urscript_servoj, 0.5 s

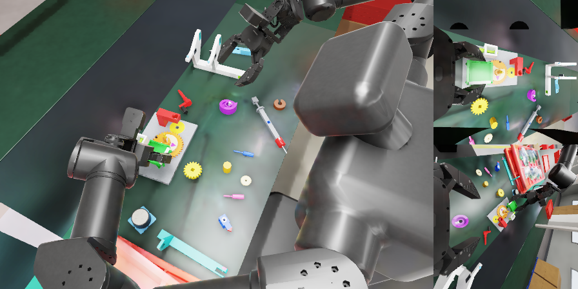R joints -76 -103 90 -129 -64 23 30, 397 -285 191, 40 58 -71, 82 -57 0, 108. L joints -80 35 -93 -90 50 43 -33, 487 0 72, 7 -50 -86, -99 -15 1, 68. Camera 101 321 886, 25 -46 -85, -88 -47 0
servoj([-1.3327, -1.8019, 1.5689, -2.2474, -1.1107, 0.4028, 0.5159]) # right
rq_move(1) # right
servoj([-1.3962, 0.6033, -1.6309, -1.5655, 0.8786, 0.7435, -0.5797]) # left
rq_move(94) # left

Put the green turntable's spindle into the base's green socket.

rq_move(0) # right
servoj([-1.3736, 0.5809, -1.6455, -1.5145, 0.8566, 0.7056, -0.5857]) # left
rq_move(190) # left
